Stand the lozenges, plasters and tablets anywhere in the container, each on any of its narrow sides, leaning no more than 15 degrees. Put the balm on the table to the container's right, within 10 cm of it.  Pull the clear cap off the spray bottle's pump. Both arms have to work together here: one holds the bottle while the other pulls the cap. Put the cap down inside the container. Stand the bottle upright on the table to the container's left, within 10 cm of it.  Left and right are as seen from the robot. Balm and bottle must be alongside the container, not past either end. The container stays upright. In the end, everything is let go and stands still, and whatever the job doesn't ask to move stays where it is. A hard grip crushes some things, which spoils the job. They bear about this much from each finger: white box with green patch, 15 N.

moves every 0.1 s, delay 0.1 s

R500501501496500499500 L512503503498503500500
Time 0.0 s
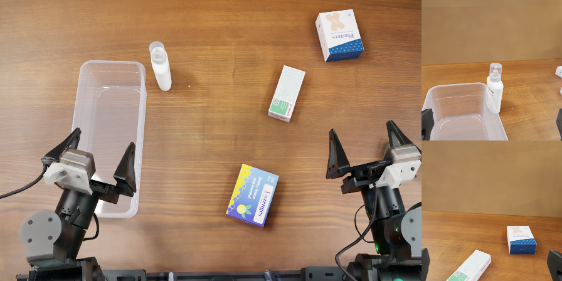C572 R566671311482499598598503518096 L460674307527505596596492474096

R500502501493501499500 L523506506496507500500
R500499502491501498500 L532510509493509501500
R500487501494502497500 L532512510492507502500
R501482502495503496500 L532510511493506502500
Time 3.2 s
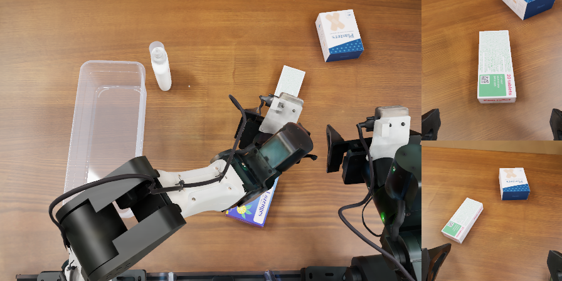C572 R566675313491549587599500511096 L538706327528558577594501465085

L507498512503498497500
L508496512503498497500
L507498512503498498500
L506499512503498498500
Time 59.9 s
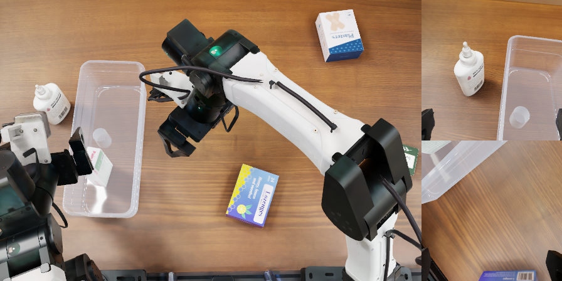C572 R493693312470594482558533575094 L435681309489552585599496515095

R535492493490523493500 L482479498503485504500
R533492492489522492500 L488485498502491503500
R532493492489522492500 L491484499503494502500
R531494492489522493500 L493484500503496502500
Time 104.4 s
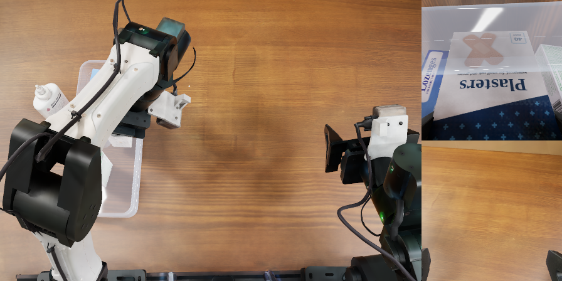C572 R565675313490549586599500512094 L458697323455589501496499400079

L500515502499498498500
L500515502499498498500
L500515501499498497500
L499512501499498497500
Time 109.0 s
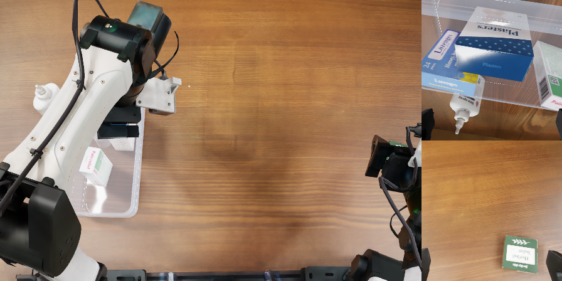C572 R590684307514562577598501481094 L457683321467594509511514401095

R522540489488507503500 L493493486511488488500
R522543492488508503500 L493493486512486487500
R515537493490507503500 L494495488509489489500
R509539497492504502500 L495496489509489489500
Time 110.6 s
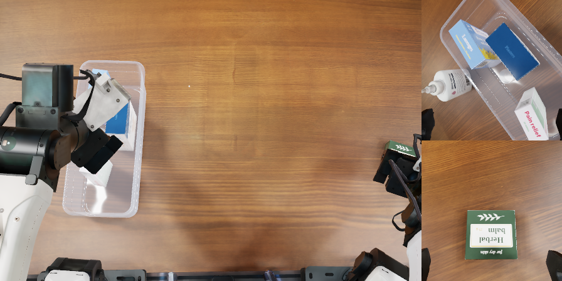C572 R601706305521575563595501468094 L451675312500585553574535443095

L500503494513484482500
L501503495513484482500
L501504495513484482500
L500504496513484482500
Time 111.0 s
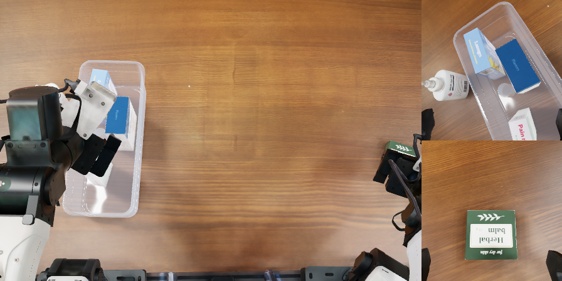C572 R601706305521575563595501468094 L451674312504575566588529462095

L500504496513484482500
L499505496512484482500
L499506496512483482500
L498507497511483482500
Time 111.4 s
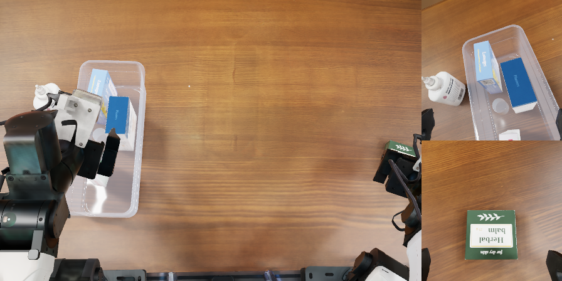C572 R601706305521575563595501468094 L451673312504564577596520478095

L497508498511482482500
L496509499511482483500
L496509498507486488500
L495508498503491493500
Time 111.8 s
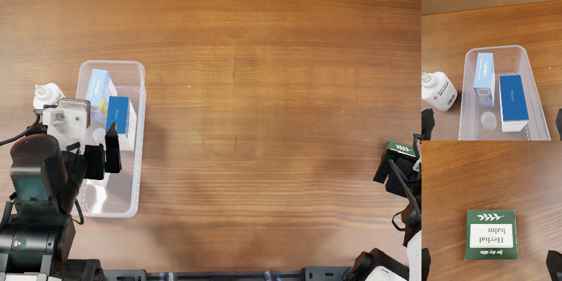C572 R601706305521575563595501468094 L451673312503552586600504495095

L495506499501494497500
L496506499501496500500
L496506499501497501500
L497506499
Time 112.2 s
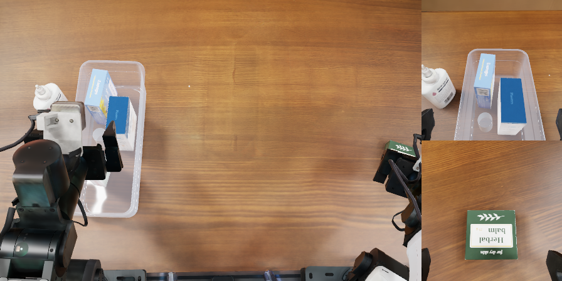C572 R601706305521575563595501468094 L451673311500550587600499500095

L497504499
L499502500
hold
hold
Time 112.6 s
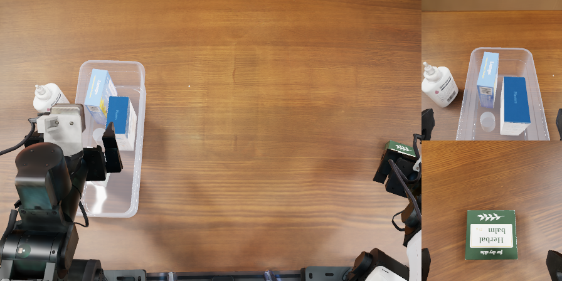C572 R601706305521575563595501468094 L450674311499550587600500502095

hold
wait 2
R501509504
R502518507
R502527507499499501500
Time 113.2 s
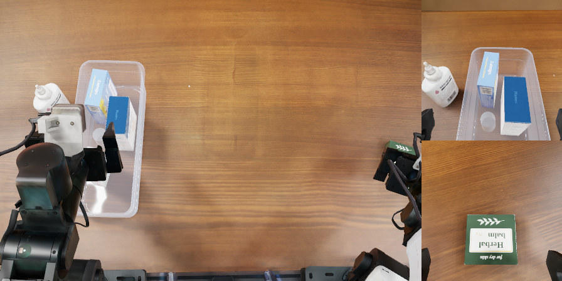C572 R602707307521573565595500469094 L450675311498549587600500502095

R502530506
R501526505
R500523504
R501519504
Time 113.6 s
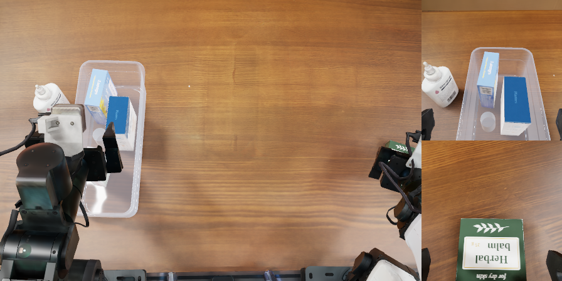C572 R603715310520573565595500470094 L450675311498549587600500502095

R501517503
R501514502
R501512501
R502507500
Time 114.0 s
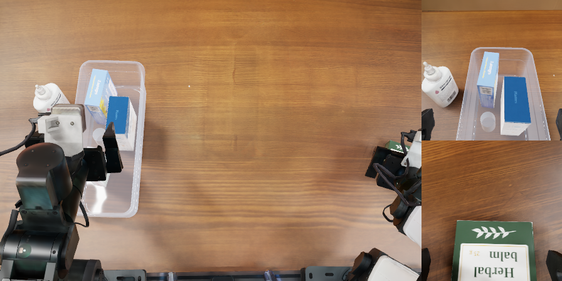C572 R603720312520574565596501471094 L450675311498549587600500502095

R501504499
R501501499499501500495
R502501500499501500495
R502500500500501500491
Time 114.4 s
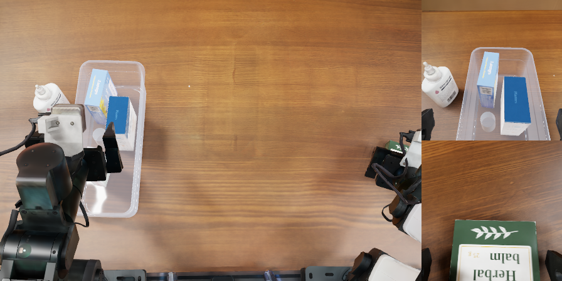C572 R603722312519574564596501471090 L450675311498549587600500502095

R502500500500501500491
R502499500500501500491
R502500500500501500491
R502499500500501500491
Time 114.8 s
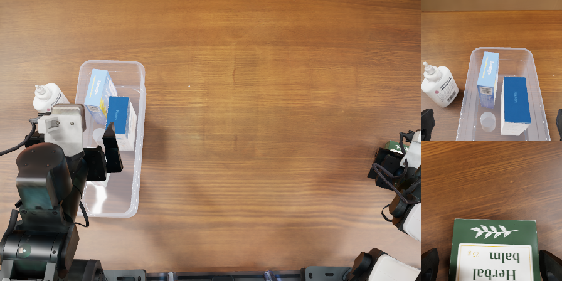C572 R603722312519574564596501470077 L450675311498549587600500502095

R501499500500501500491
R501499500500501500491
R501499501500501500491
R500499501500500500491
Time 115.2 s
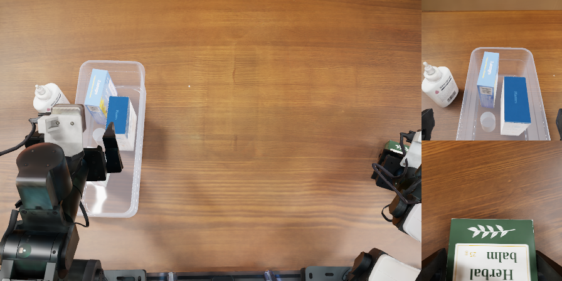C572 R603722312520575564595500469065 L450675311498549587600500502095

R500499501500500500491
R500499501500500500495
R500499501500500500495
R504485508503500499495
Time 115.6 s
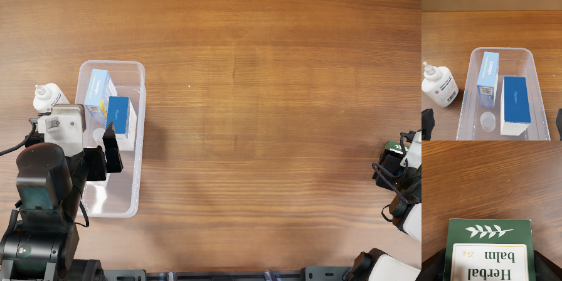C572 R603722312520575564595500469063 L450675311498549587600500502095

R508471514506500497506
R504465514507495496500
R500462514507491496500
R483469511505484497500
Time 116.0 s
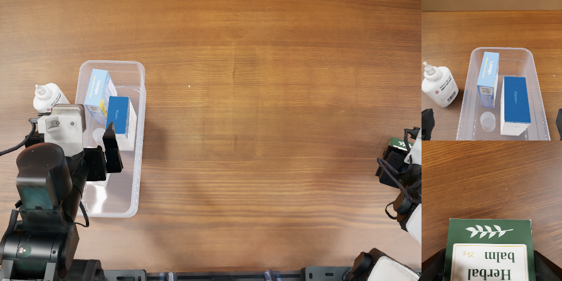C572 R603717312520575564595500470063 L450675311498549587600500502095

R469473512505479497500
R471477513506481497500
R467485510505482499500
R463493506503482500500
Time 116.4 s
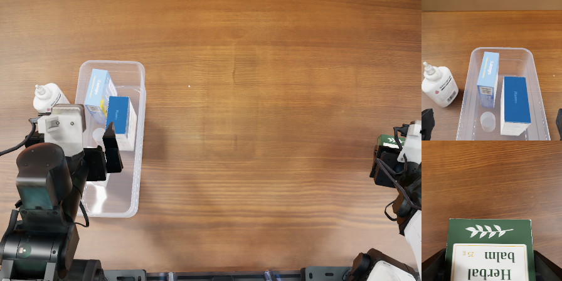C572 R596712313511574566599500484063 L450675311498549587600500502095

R457498502501481501500
R464502499500485501500
R463503498500485501500
R459503499501484501500
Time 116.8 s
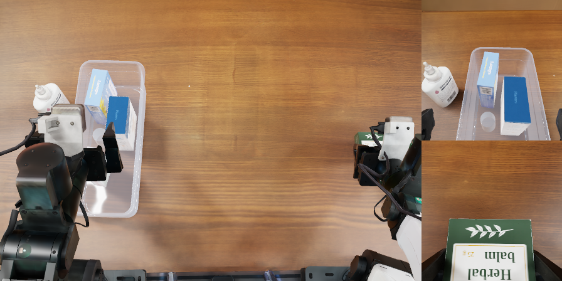C572 R584711314499574568600500501063 L450675311498549587600500502095

R454503499501483501500
R470503498500489501500
R472499502501491501500
R468495507502489500500
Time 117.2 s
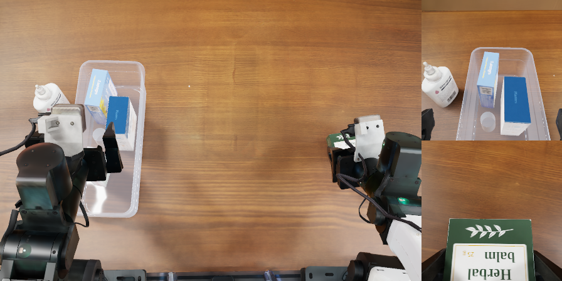C572 R571712314487574566598501519063 L450675311498549587600500502095

R461492511503487500500
R471491512504491500500
R471488514505491501500
R466490513504489501500
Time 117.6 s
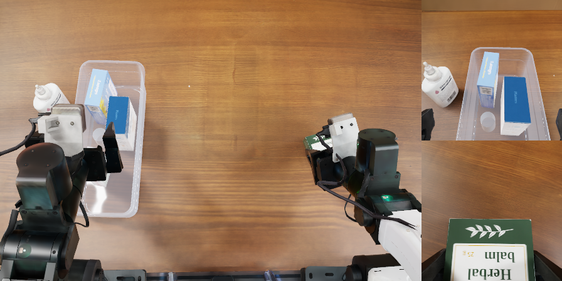C572 R559712314476574563594502533063 L450675311498549587600500502095

R458491512504486501500
R469491511504490501500
R469491510504490501500
R464492510503489501500
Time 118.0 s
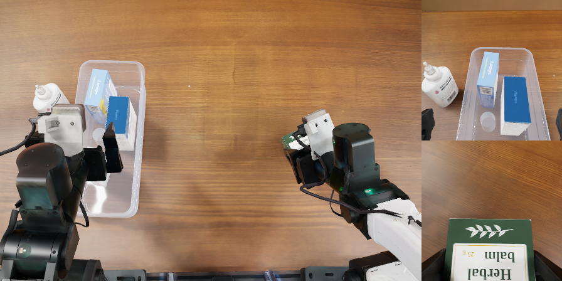C572 R547712315467574559589502546063 L450675311498549587600500502095

R457492511503486501500
R468491511504490501500
R467491510504490501500
R462492509504488501500
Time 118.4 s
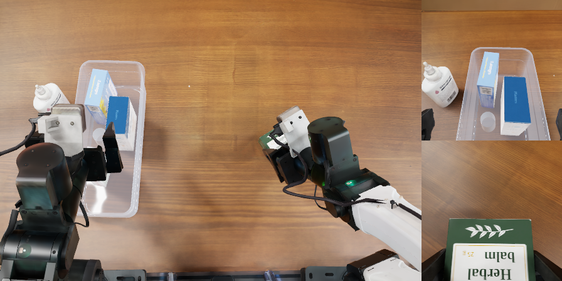C572 R537712316460574555582502557063 L450675311498549587600500502095

R455492509504485501500
R466492509504489501500
R465492508504488501500
R460492507504486501500
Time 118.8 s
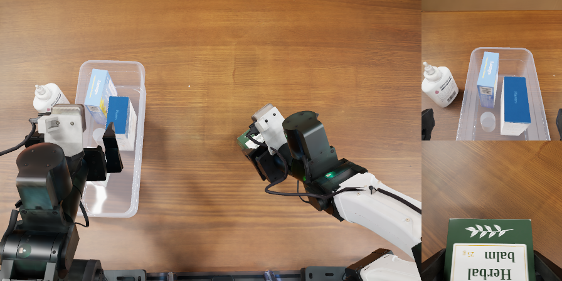C572 R526712316454574550575502566063 L450675311498549587600500502095

R452492507504483501500
R463492506504487502500
R462492505504486502500
R457493504503484502500
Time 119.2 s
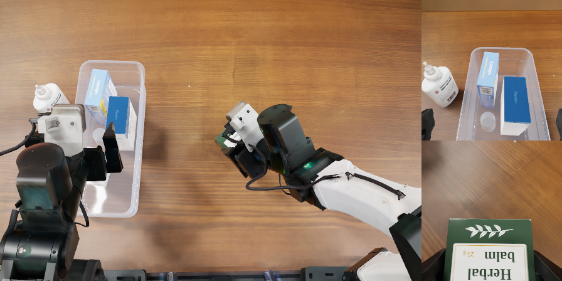C572 R515712317449574545567501574063 L450675311498549587600500502095

R449493503503481502500
R461494502503484502500
R462496499502484501500
R459498499502482501500
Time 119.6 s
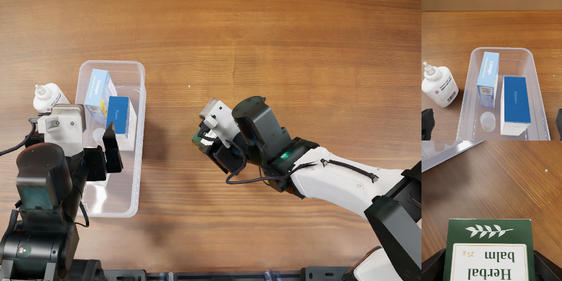C572 R502711318443573538555500583063 L450675311498549587600500502095

R451497499502480501500
R450499498502477501500
R452500497502477502500
R460500496502479502500
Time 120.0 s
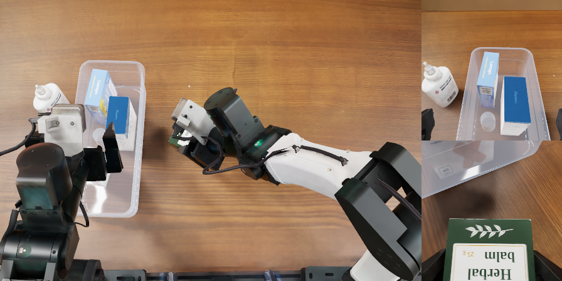C572 R490712319439574528542500591063 L450675311498549587600500502095

R473507493501480501500
R482511491500481501500
R487511492500484501500
R491510493500488501500
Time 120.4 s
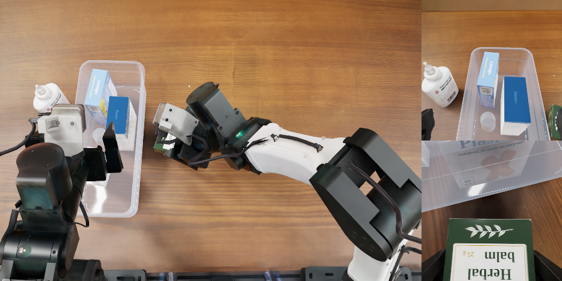C572 R483716317437575518527500596063 L450675311498549587600500502095

R492507497501492502500
R493506498501494503500
R494506499501495503500
R495507497500495503500
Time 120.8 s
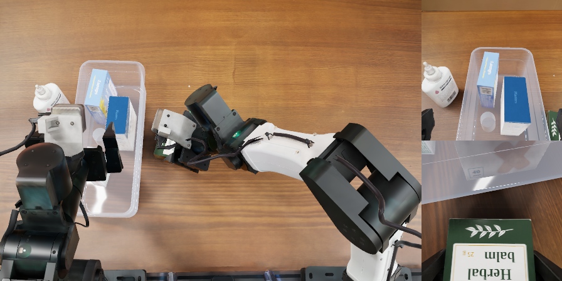C572 R482719316436576515522500598063 L450674311498549587600500502095

R497510496499495502500
R498511496499496501500
R498510496499496501500
R498506496500496502500
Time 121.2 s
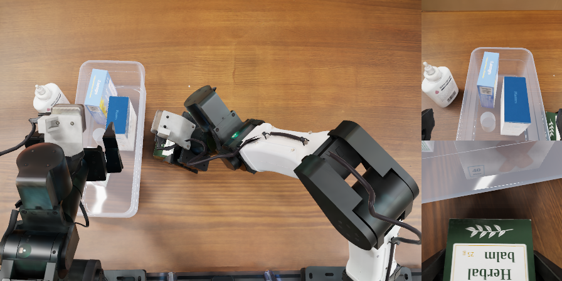C572 R482721316436576514521500598063 L450674311498549587600500502095

R498504496500496502500
R499504496500496502500
R499505495499496501500
R499505495499496501500
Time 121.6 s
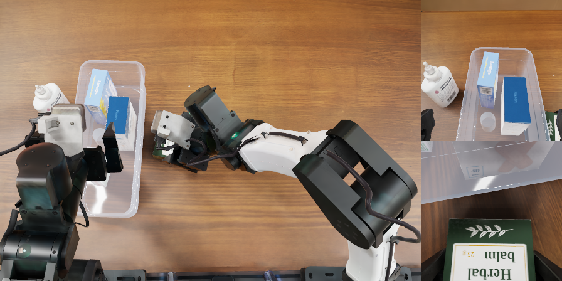C572 R482721316435575514521500598063 L450674311498549587600500502095

R500505495499497501500
R501503497
R501503498
R501502499
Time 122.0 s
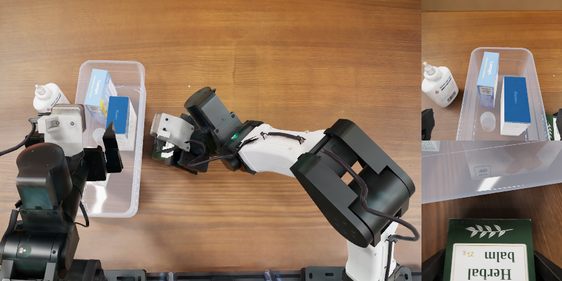C572 R481722315434574511518501598063 L450674311498549587600500502095

R501502499
R501502499
R501502499
R501502500
R501502500
R501502500
R501502499
R501502499
R501502500
R502502500500501499520
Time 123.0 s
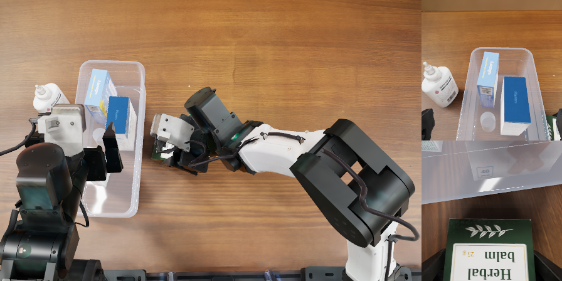C572 R481722315434574511517501599063 L450674311498549587600500502095

R501501500500501499520
R500500501500501500511
R500498502
R500498502
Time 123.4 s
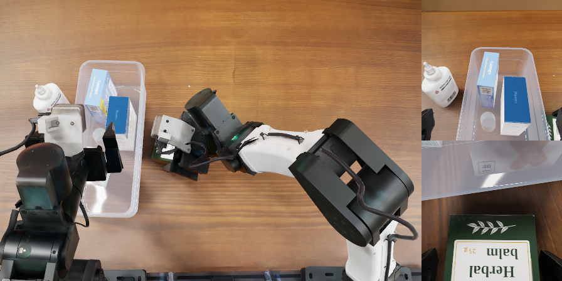C572 R482723314434574511517501598082 L450674311498549587600500502095

R500498502
R495474508503500502500
R490450513506500505500
R494437510506500505500
R496428510507500506500
R504433506505500504500
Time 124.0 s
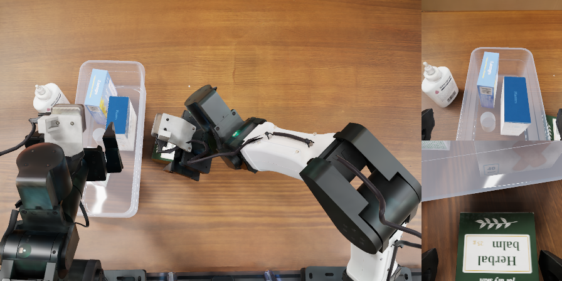C572 R483717313436576509517503598082 L450674311498549587600500502095

R511443504503500503500
R507457506504500503500
R499465510506500505500
R494471510506499505500
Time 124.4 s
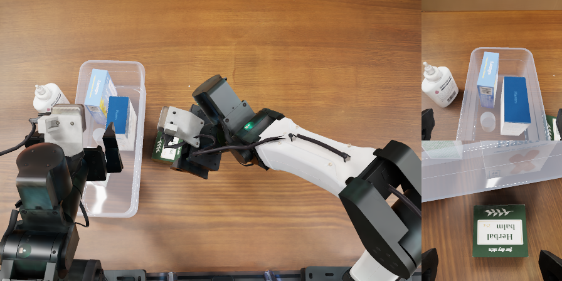C572 R487708311438578508518505598082 L450674311498549587600500502095

R494473509505499505500
R494473509506499505500
R494473510506499505500
R495476509505499505500
